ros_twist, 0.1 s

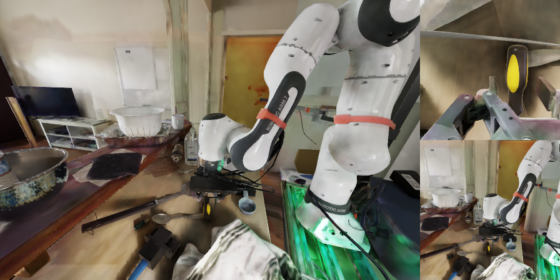R 402 166 43, 2 0 -100, 93 37 2, 52. Camera 255 544 473, 35 -86 -38, -92 -39 4

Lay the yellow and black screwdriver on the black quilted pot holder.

twist: {linear: {x: 0.001, y: 0.002, z: -0.019}, angular: {x: 0.01, y: 0.02, z: 0.02}}
gripper: {position: 0.052}
